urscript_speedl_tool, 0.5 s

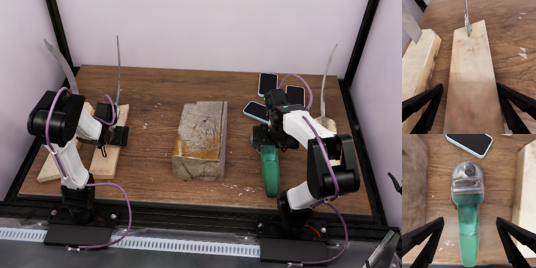R 229 935 907, 3 89 46, 100 0 -6, 87. L -320 1014 1030, -8 68 73, 99 16 -3, 87. Camera 1045, 0 70 71, 100 0 0

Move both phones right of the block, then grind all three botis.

speedl(in_tool([0.000, 0.000, 0.000, 0.00, 0.00, 0.00]), a=5) # right
rq_move(1) # right
speedl(in_tool([-0.014, 0.011, 0.012, -0.15, 0.00, -0.17]), a=5) # left
rq_move(1) # left
